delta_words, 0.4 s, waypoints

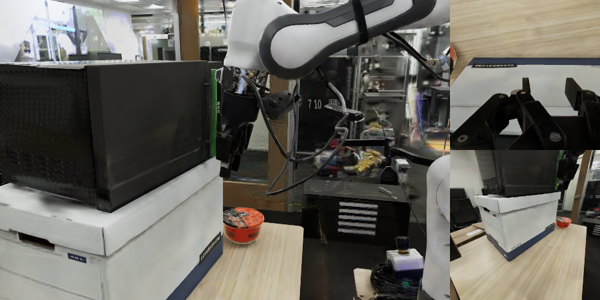R 10 242 727, -15 98 9, -40 2 -91, 46. Camera 589, 0 26 96, 100 0 0

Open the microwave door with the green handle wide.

R left 5 up 169 away 82 tipaway 4 ccw 1 tipleft 10 open 1
